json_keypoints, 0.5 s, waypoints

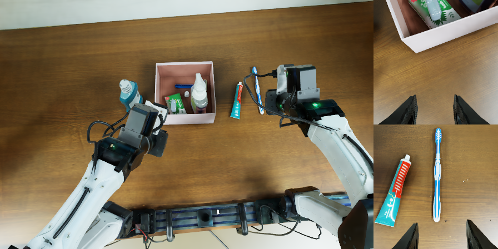R 322 -235 129, 56 1 -83, 3 -100 1, 39. L 238 123 127, 45 -22 -87, -41 -91 2, 32. Camera -3 45 865, 33 -1 -94, -8 -100 -1
{"right": {"points": [254.9, -236.4, 228.3, 321.5, -205.6, 128.9, 323.1, -264.7, 129.2]}, "left": {"points": [184.1, 148.8, 231.4, 227.1, 99.1, 127.8, 248.1, 146.1, 126.7]}}

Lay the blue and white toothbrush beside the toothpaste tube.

{"right": {"points": [247.0, -236.5, 232.2, 312.3, -202.9, 132.6, 315.5, -263.2, 132.7]}, "left": {"points": [177.7, 158.9, 232.4, 225.6, 104.8, 133.1, 249.6, 151.4, 133.1]}}
